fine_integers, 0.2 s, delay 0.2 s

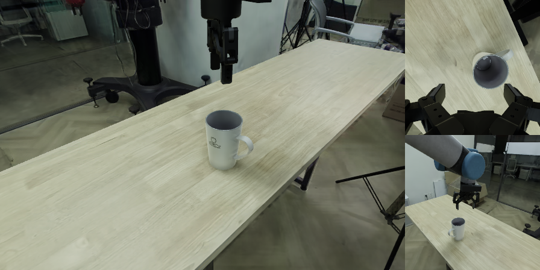R 587 -10 219, -5 4 -100, -83 56 6, 85. Camera 281 348 408, 57 -56 -60, -71 -70 -3
58658,-984,21852,14619,-27530,-842,8485

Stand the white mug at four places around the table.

done
